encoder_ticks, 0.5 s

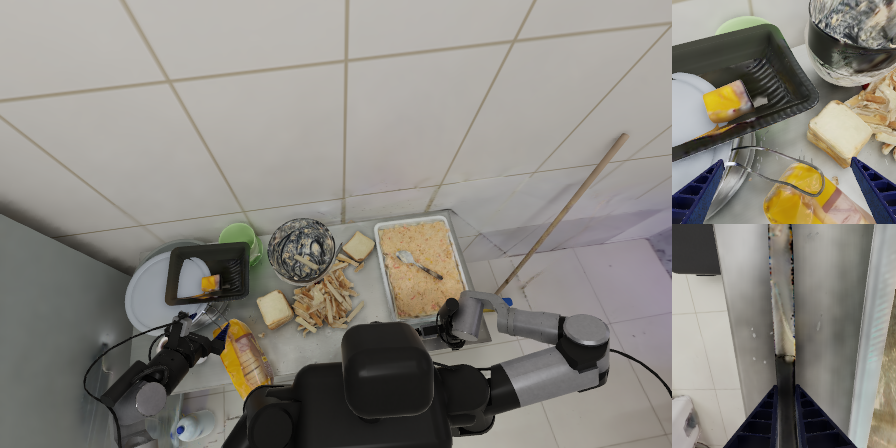R joints -75 -100 98 -143 -72 60 -118, 171 -316 28, -8 2 -100, 100 4 -8, 15. L joints 66 51 69 -129 126 53 135, 241 418 239, 74 -31 -59, -37 -93 3, 103. Camera 56 55 1244, 42 -2 -91, -8 -100 -1
1195,907,3161,426,1227,2727,705,15,2804,2624,2835,579,3483,2648,3589,103

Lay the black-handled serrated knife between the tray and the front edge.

1213,917,3175,433,1262,2708,706,0,2804,2624,2835,579,3483,2648,3589,103
